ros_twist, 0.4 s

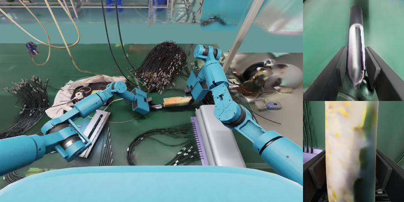R 600 -221 99, -5 21 -98, 99 17 -1, 51. L 594 -15 28, 12 -71 -69, -99 -15 -1, 24. Base. Head 0 52. Camera 63 2 762, 62 0 -79, -1 -100 0

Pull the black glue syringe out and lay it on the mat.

right_twist: {linear: {x: 0.000, y: -0.001, z: 0.001}, angular: {x: 0.00, y: 0.00, z: 0.00}}
right_gripper: {position: 0.040}
left_twist: {linear: {x: 0.011, y: -0.061, z: -0.013}, angular: {x: -0.02, y: 0.01, z: 0.00}}
left_gripper: {position: 0.042}
cmd_vel: {linear: {x: 0.000, y: 0.000}, angular: {z: -0.002}}
head: {pan: 0.00, tilt: 0.00}
